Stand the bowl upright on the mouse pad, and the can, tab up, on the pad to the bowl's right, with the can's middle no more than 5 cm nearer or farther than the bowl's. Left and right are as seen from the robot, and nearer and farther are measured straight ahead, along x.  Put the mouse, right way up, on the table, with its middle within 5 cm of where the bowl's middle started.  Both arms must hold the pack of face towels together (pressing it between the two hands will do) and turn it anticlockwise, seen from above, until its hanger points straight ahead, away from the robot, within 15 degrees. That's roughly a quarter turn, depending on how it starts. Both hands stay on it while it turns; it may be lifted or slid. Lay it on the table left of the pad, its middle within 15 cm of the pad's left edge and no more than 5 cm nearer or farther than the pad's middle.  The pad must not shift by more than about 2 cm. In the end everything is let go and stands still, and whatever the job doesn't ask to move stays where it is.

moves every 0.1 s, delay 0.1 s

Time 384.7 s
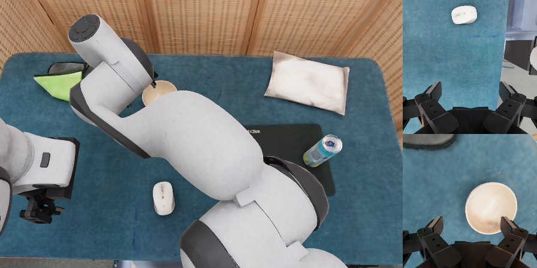C568 R458689359515598512576481562085e519600258 L432642280499600501499501400085e432559160

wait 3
R502511499500500500460
R504521498500500500460
R504529499500500500460
R503526501500500500464
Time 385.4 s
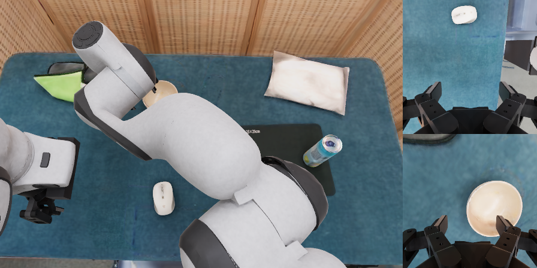C568 R459694358515598512576481562067e519601259 L432642280499600501499501400085e432559160

R502514501500500500473
R501511501500500500483
R501511501500500500492
R501514502
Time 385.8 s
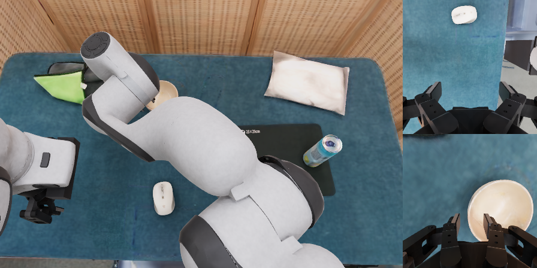C568 R459701358515598511576482563036e519603260 L432642280499600501499501400085e432559160

R501512503
R501505502
R500504501
R500506501
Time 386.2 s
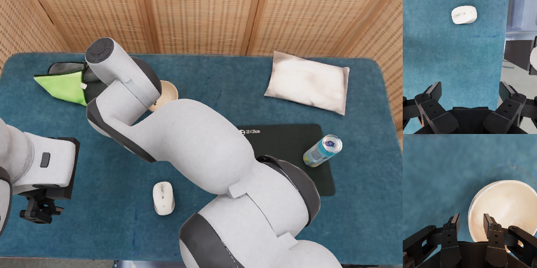C568 R460705359515598511576482563036e519606261 L432642280499600501499501400085e432559160

R500508501
R501508502
R501504502
R500502501
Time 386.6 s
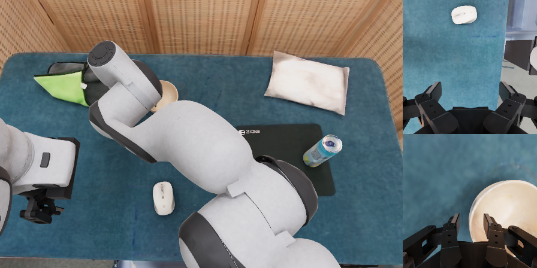C568 R460708359515598511576482563036e519607261 L432642280499600501499501400085e432559160

hold
hold
hold
R500500501501500500464
R500501501501500500464
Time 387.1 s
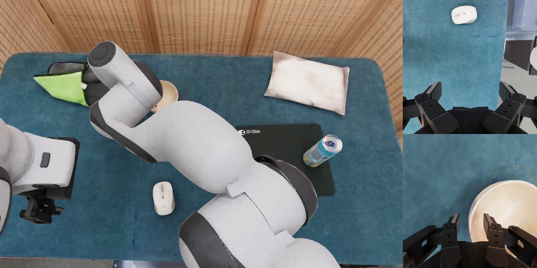C568 R460708359515598511576481563034e519607261 L432642280499600501499501400085e432559160

R500501500500500500467
R500501500500500500477
R500500500500500500486
R500500500500500500494
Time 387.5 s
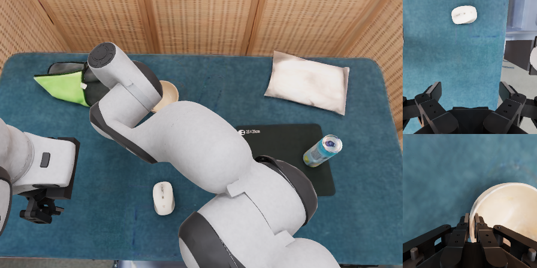C568 R460709359515598512576481563006e519607261 L432642280499600501499501400085e432559160

R500487499500501500494
R500473499500501500494
R501476499
R501490499
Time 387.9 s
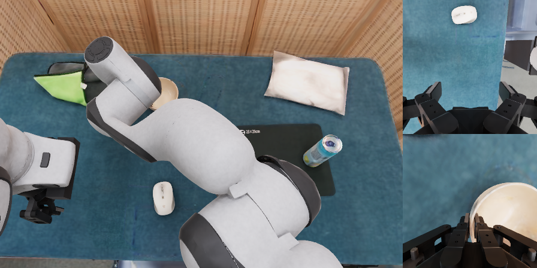C568 R460702359515598512576481562006e519605260 L432642280499600501499501400085e432559160

R501506500
R499504501
R499497501
R500497500
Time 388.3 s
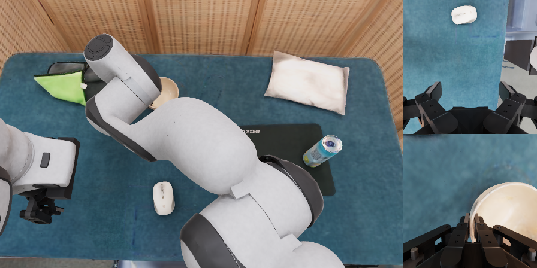C568 R460702359515598512576481562006e520604260 L432642280499600501499501400085e432559160

hold
hold
hold
hold
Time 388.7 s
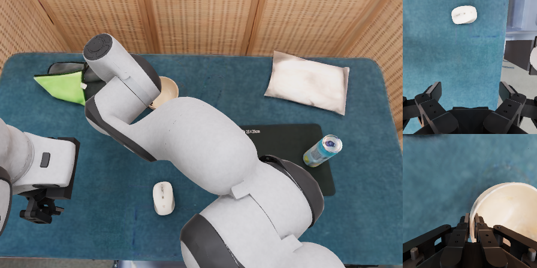C568 R460702359515598512576481562006e520602260 L432642280499600501499501400085e432559160

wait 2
R510493495500502500494
R520487489500504500494
R529487484500503500494
R529494483500502500494
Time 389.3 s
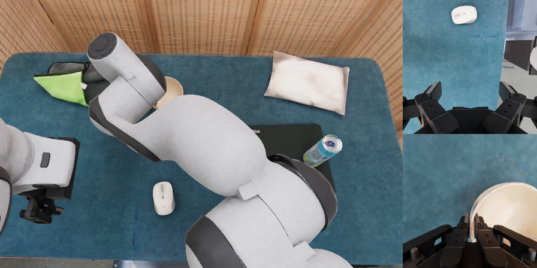C568 R465698357515598511578481559006e522597258 L432642280499600501499501400085e432559160

R528502483
R528502484500501500494
R529499484500502500494
R529499484
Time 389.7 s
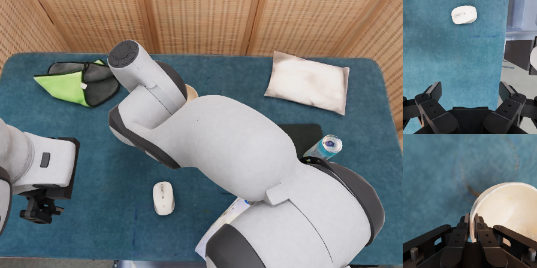C568 R479698349516598510580481557006e529584253 L432642280499600501499501400085e432559160

R528500484501502500494
R529501484501502500494
R529500484500502500494
R528500484500502500494
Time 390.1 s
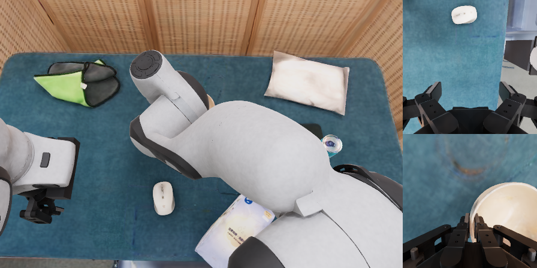C568 R490698343516598510581481555006e534577249 L432642280499600501499501400085e432559160

R528500484500502501494
R528500484501502501494
R529500484500502500494
R528499484500502500494
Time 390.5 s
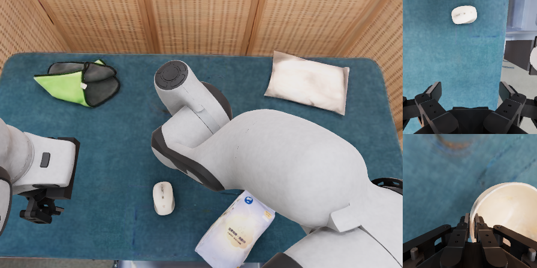C568 R502698336516598509583481552006e539571244 L432642280499600501499501400085e432559160

R527499484
R528499484501501500494
R529500484500502500494
R527500485
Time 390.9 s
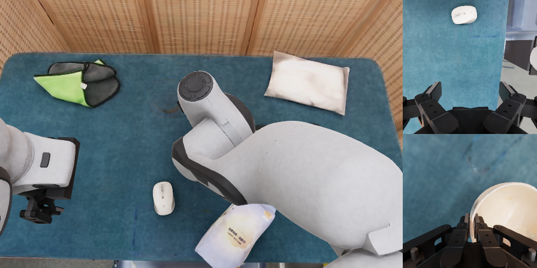C568 R514698330517598509585481549006e544565239 L432642280499600501499501400085e432559160

R527500485500502500494
R528500484
R528500484501502500494
R528499485
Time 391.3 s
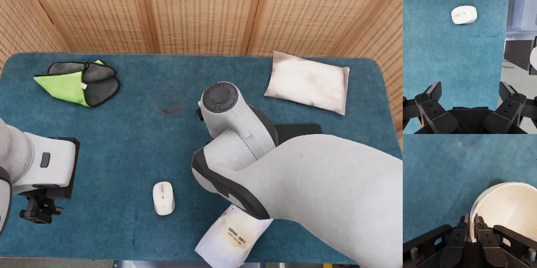C568 R526698323517598508586481547006e548562234 L432642280499600501499501400085e432559160

R528500485500501500494
R528501485500501500494
R527503486500502500494
R524504487
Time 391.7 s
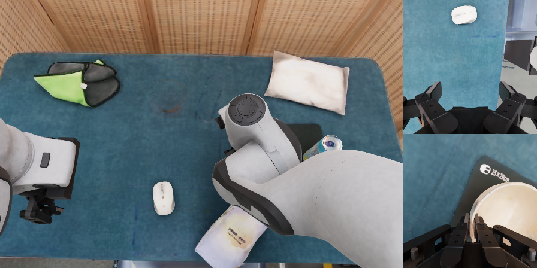C568 R538698316517598508588481544006e551559229 L432642280499600501499501400085e432559160

R516503491
R508507496501501500494
R504511498
R503514499500501500494
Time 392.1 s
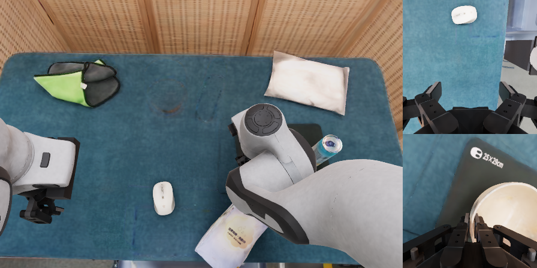C568 R545700313517598508589481542006e553558228 L432642280499600501499501400085e432559160

R503512500
R502506501500501499494
R501505501
R499507501
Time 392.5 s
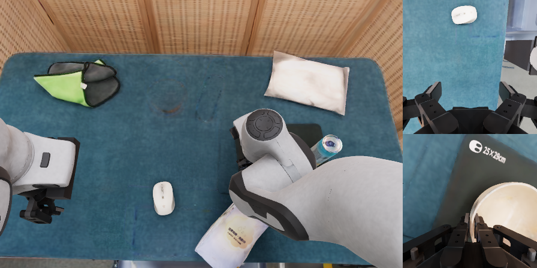C568 R546704312517598507589481541006e553559231 L432642280499600501499501400085e432559160

R499509502
R499508503
R500506502
R499503501
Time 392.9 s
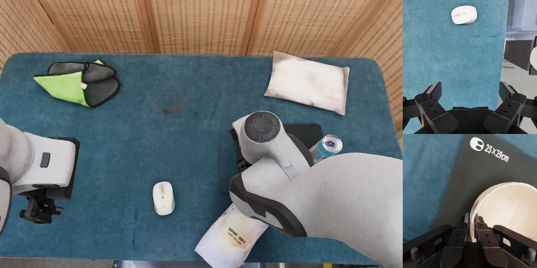C568 R546707312518598507589481541006e553560233 L432642280499600501499501400085e432559160

hold
hold
hold
hold
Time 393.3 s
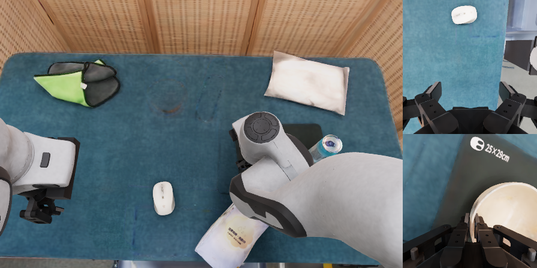C568 R546707312518598507589481541006e553561233 L432642280499600501499501400085e432559160

hold
hold
R499501501500500501530
R500501501500500501530
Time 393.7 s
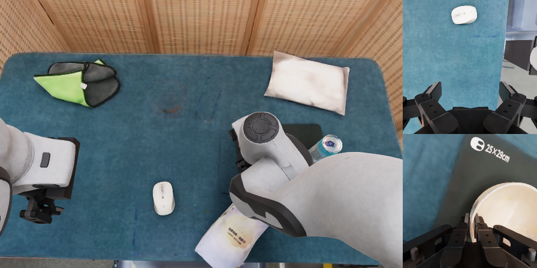C568 R546708312518598507589481541006e553561233 L432642280499600501499501400085e432559160

R500501501500500500529
R501500499500500500520
R499484499500500500520
R497469498500500500511
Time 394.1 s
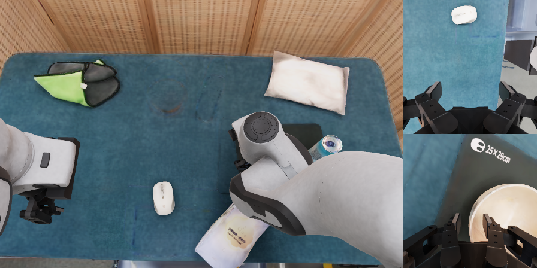C568 R545707313517598508589481541035e553560232 L432642280499600501499501400085e432559160

R497450496500500500540
R498444496500500500540
R500450496499500500540
R501458498499500500531
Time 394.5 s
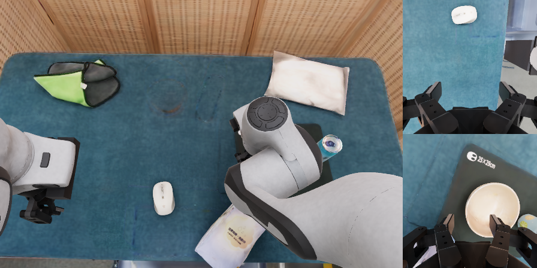C568 R544688312517598508589481541058e554554219 L432642280499600501499501400085e432559160

R500481499499500500522
R500496499499500500514
R500504498499500500505
hold
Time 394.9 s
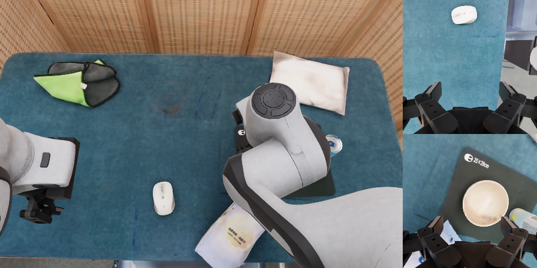C568 R545680312518598507589481541084e555552212 L432642280499600501499501400085e432559160

hold
hold
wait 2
L502502502500502500500e500499502
L506508506500507500500e499496508
